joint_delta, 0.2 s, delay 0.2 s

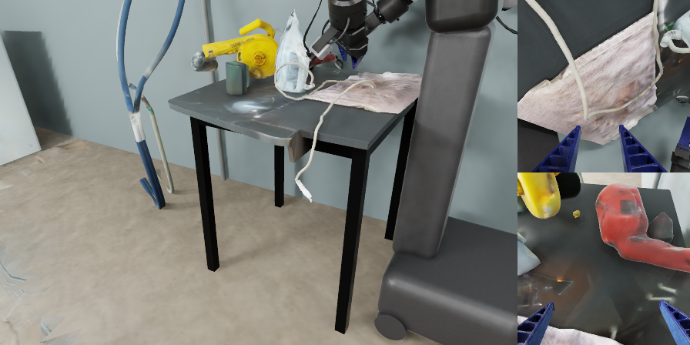R joints 25 -11 8 -135 -12 49 -93, 334 -212 126, 79 13 -60, 15 -99 -2, 103. L joints -36 88 -76 -140 48 24 -43, 190 125 135, 16 -54 -82, 83 -37 40, 40. Camera -182 1142 357, 49 -73 -47, -84 -55 -3

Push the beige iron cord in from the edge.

L519539500504510476481501
